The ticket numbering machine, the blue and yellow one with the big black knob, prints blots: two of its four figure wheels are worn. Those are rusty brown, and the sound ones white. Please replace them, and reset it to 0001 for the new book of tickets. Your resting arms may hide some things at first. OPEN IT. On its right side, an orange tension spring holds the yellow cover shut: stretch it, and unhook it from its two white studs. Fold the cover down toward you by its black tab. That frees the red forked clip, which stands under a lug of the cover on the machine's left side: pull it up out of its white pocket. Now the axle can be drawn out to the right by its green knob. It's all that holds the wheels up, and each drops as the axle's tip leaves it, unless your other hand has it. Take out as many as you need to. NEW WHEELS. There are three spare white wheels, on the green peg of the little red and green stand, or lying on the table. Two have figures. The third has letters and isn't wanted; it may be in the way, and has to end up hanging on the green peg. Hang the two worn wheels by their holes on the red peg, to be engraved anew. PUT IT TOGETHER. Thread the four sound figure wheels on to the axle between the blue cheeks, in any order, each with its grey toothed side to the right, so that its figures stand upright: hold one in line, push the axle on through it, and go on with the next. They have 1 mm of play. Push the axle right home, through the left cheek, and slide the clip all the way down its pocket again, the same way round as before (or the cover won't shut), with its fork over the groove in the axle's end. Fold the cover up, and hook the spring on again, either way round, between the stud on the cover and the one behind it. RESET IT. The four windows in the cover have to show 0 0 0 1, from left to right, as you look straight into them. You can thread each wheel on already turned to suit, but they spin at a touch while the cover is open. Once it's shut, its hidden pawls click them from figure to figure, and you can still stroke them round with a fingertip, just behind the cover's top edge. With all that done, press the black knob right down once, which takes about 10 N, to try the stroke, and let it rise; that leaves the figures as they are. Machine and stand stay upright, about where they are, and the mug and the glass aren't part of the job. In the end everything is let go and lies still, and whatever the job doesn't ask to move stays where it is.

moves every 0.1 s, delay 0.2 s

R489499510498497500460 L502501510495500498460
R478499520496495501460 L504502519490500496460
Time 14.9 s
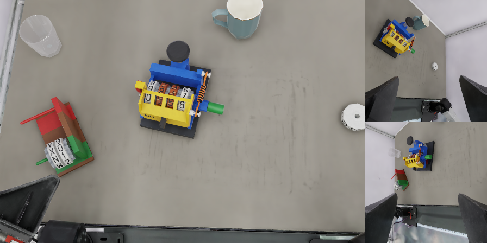C571 R566636267470538587570571493092 L443623270529526592561421504092

R469498529495493501460 L506503527486500494460
R463498536495492502470 L507504533484500493460
R462495537496491503475 L508502532484500492460
R463493534498490504488 L508499527487500492467
R463494533499490504500 L506498527488497492488
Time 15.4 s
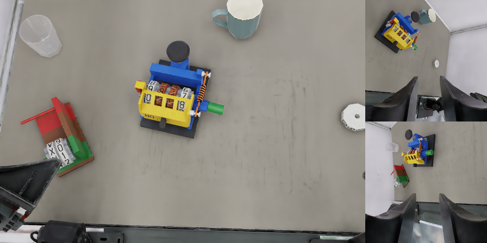C571 R557638277465548581571570489024 L446627280531542585558421518013

R464497534498492505500 L505499528487496492500
R465498534498492506500 L508501526487499492500
R465500534498492506500 L513502524486501492500
R465502533498492507500 L514504524486500492500
R467503532498492507500 L514504522487500492500
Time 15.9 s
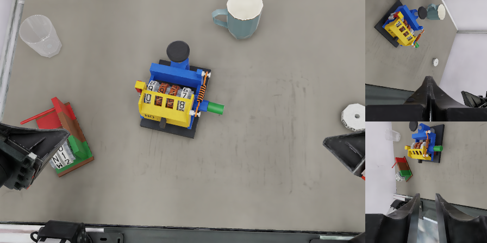C571 R544640289455553572571570492024 L447630292530556577552423536000

R468505532498492507500 L513506523487498493500
R469506533497492508500 L512507523486497493500
R470507531498492508500 L514506522487497494500
R470511530497492508500 L514508522486497494500
R471512529497492508500 L514511522486496495500
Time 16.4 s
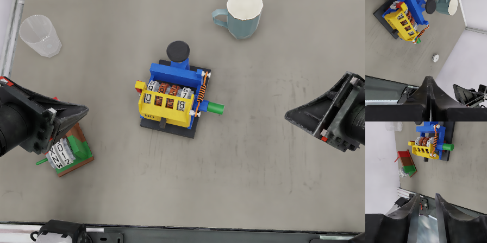C571 R533648303447558561569572491024 L452636303533570564547429553000

R472511528498492509500 L512512521486496495500
R474515528497492509500 L513512520487496495500
R474518527497492509500 L513512519487495496500
R475519526496492509500 L515513518486496496500
R476521524496491509500 L516516518485496496500
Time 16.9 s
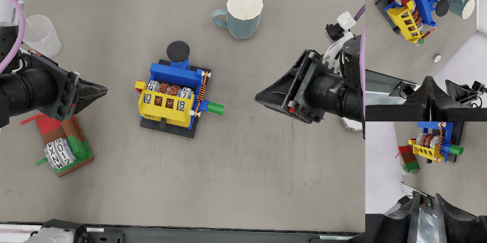C571 R523658313438560550565575490024 L456645314532581549542441569000

R478523523496491510500 L515518518485495497500
R480523521496491510500 L515518516485495497500
R481525519496492510500 L516519515485495497500
R482526517496491510500 L516520514485494498500
R483527515496491510500 L516521513485494498500
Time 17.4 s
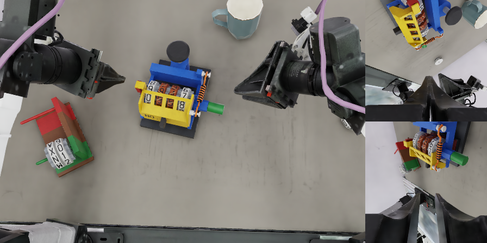C571 R515672322429560537561579487024 L461655323531589533537457582000

R485529514495491511500 L517524511484494498500
R487529512495492511500 L516524510485494499500
R489527510496492511500 L515522508485494499500
R492517507498494509500 L513514505489496499500
R495503504500495508500 L511510503490496499500
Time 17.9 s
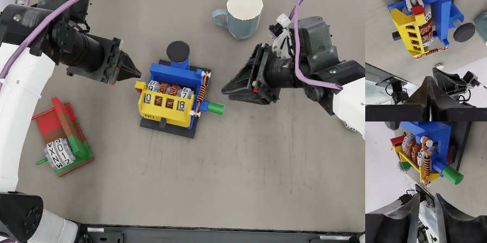C571 R510688327422558524555582483024 L466668330528594517532474591000

R497493502502497506500 L510507500491496499500
R499490501502498505500 L511507499492497499500
R500492500502499504500 L510507498492497499500
R501493500501499503500 L509505497493498499500
R501493500 L508503498493498499500
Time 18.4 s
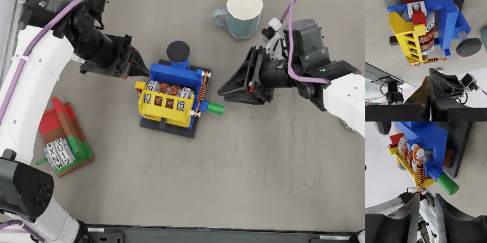C571 R508690328419554522552584485024 L468675332527596509528484594000

R502494499 L508501498494498499500
R501495499 L509501497494498500500
R501496499 L509502495494498500500
R500497499 L508500495495499500500
R500497499 L505497495496499499500
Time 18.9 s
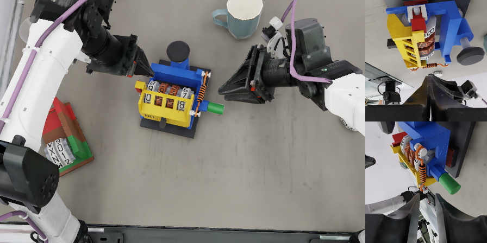C571 R508690328417552521550585485024 L470678334526596504527488596000

R500497500 L504495495497499499500
R500498500 L504493494497499499500
R500498500 L503493494497499499500
R500498500 L504493494497499499500
R500498500 L503495494
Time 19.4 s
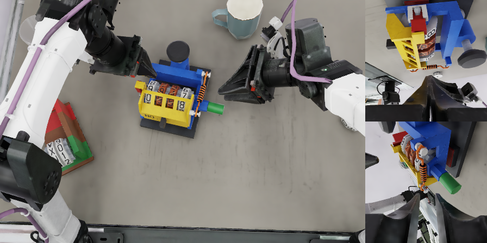C571 R508689328417552521550585485024 L470679334526597503526490596000

R500498500 L503498495
L502500496
hold
hold
hold
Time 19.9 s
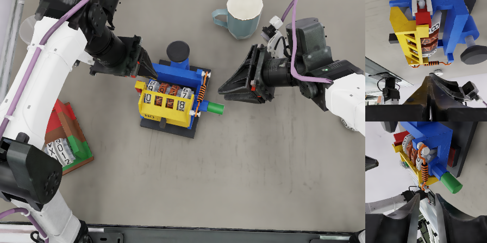C571 R508689328417552521550585486024 L471677332527596501525492596000

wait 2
R490505502
R482508504501500500500
R478510505
R477514506502500499500
R479517507
R482517509
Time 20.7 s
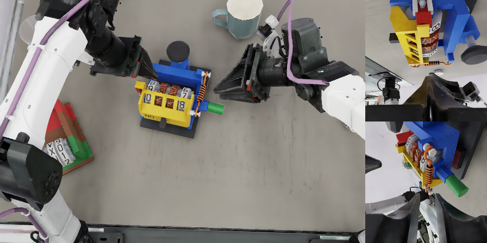C571 R504688328416550522549586488024 L471678332527596501525492596000

R484514510
R488511509
R488509509
R488508510
R486509510
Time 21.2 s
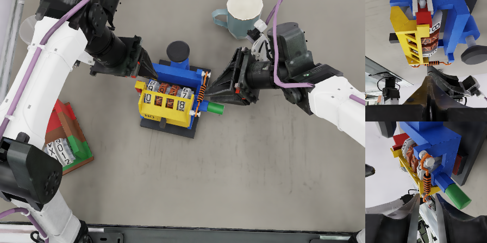C571 R501692329417551522550586487024 L471678332527596501525492596000

R485509510
R487507510
R490503510
R492502510
R493502509
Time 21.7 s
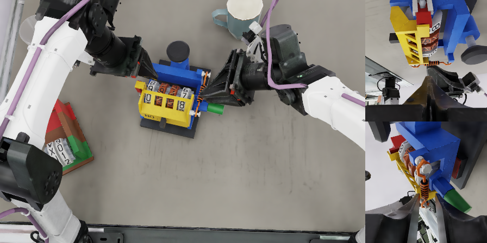C571 R498694329417552521550586486024 L471678332527596501525492596000

R493502509
R493502509
R494502507
R496502504
R498501501
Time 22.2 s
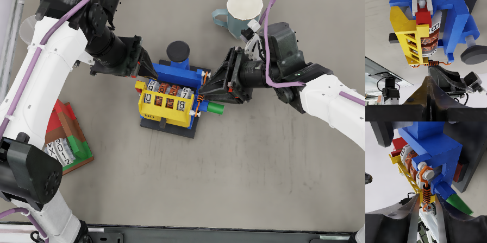C571 R497694331417552523550586487024 L471678332527596501525492596000

hold
hold
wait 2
R500500500500500501492
R500500500500500501492
R500500500500500500486
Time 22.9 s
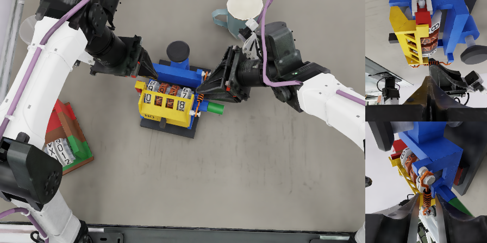C571 R497695331418552523550586488022 L471678332527596501525492596000

R501501499500499500489
R501501498500499500490
R501500498500499500492
R501500498500499500495
R501500498500499500495
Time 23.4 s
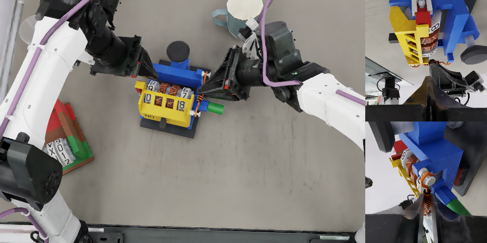C571 R497695332418552523550586487011 L471678332527596501525492596000

R502500503
R503500508
R503500512
R504500515
R504500512
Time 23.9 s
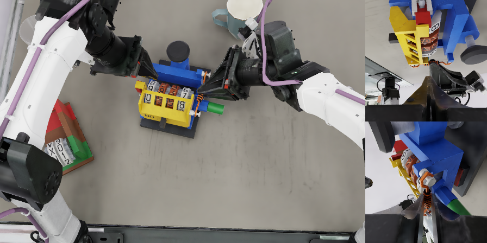C571 R496695333417552522550586488011 L471678332527596501525492596000

R504500509
R504499508
R504499508
R504494507509502498490
R504489506517502497490
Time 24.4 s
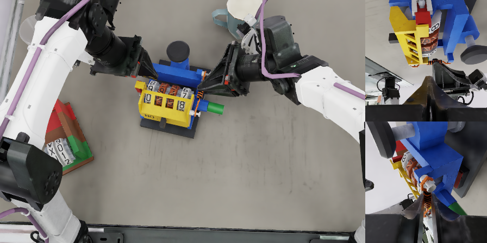C571 R496695334417552521550586488011 L471678332527596501525492596000

R504483506524502495490
R504478504531501494490
R505480506528502494490
R506484507522502496490
R504491501514503498490
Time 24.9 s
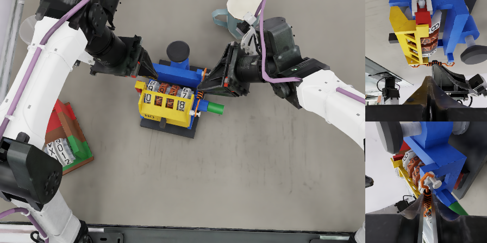C571 R496692333419552528554584502011 L471678332527596501525492596000

R503494497510504499490
R502496491509504499490
R502498489508504499490
R502497494507505499490
R503497497506504499490
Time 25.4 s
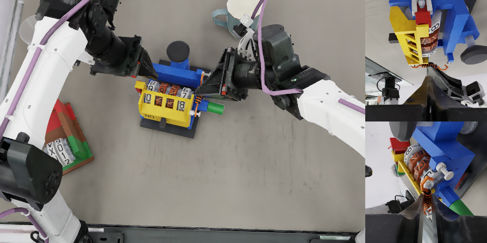C571 R495692330419550530555583509011 L471678332527596501525492596000

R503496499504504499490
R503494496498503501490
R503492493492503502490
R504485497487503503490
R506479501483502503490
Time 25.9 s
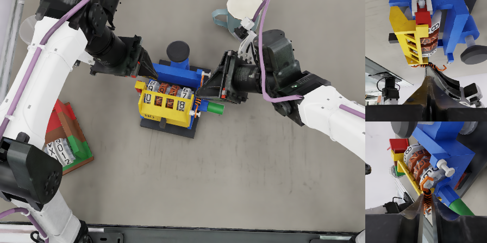C571 R495692330419550532555583509011 L471678332527596501525492596000

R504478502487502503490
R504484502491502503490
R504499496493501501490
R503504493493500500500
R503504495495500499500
